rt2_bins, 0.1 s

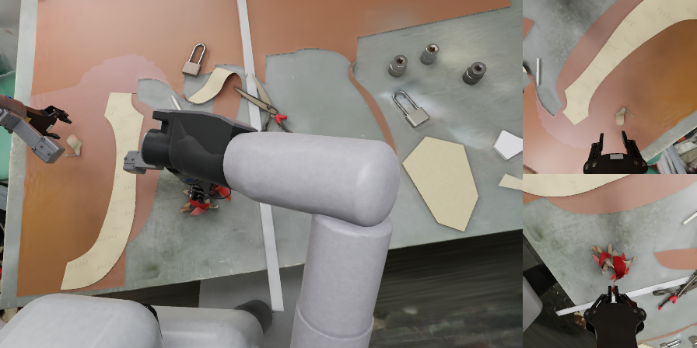R 339 18 88, 0 -1 -100, 98 -20 0, 5. L 495 430 92, 19 1 -98, -75 65 -14, 43. Camera 148 -206 852, 28 14 -95, 4 -99 -13

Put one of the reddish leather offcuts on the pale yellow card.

0 130 114 136 128 128 141 255 128 128 128 128 128 128 100
